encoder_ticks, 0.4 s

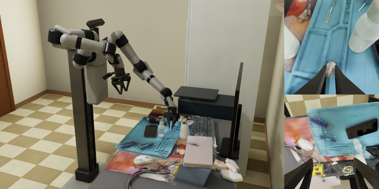R joints -63 102 -56 -136 -37 -51 -52, 292 -265 309, 17 -2 -98, 12 99 0, 59. L joints -32 5 -44 -51 3 5 -46, 530 -86 34, 12 -75 -65, -99 -16 0, 12. Camera 900 -1663 843, -31 89 -34, 94 33 0
1336,3211,1411,501,1626,1463,1457,59,1680,2101,1548,1465,2082,2103,1526,12

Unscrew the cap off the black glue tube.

1336,3211,1411,501,1626,1463,1457,60,1692,2072,1571,1507,2048,2074,1523,0
